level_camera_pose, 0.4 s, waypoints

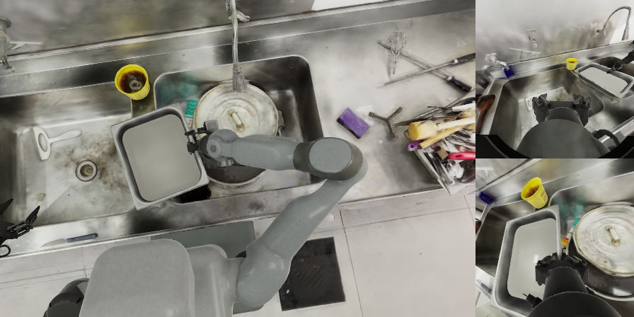R -177 1246 311, -47 86 21, 86 39 33, 13. L -658 1085 86, 20 58 79, 97 0 -25, 89. Camera 1292, 0 98 21, 100 0 0
R456811328453586521586539533013 L335771271520558579597500475089

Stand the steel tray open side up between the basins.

R442813326452585520585539535000
